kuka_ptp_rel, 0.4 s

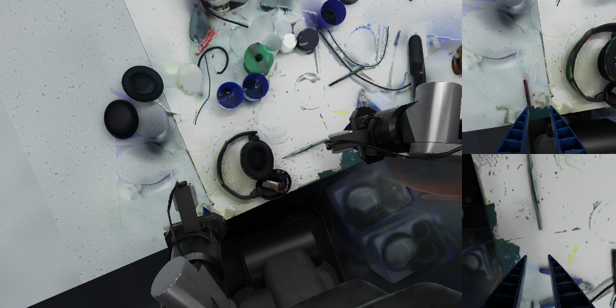R joints -54 -74 80 -115 114 -56 67, 265 -237 58, -2 10 -99, 100 -9 -3, 29. L joints -13 54 -45 -143 -155 -89 -154, 229 173 102, 29 -6 -95, -6 -100 4, 29. Camera 357 104 843, -4 -7 -100, -34 -94 7

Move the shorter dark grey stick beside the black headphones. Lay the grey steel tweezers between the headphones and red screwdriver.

R: PTP_REL {A1 10.55, A2 -15.44, A3 -0.24, A4 5.45, A5 -3.86, A6 12.39, A7 -15.71}
R: GRIP(30.0)
L: GRIP(30.4)
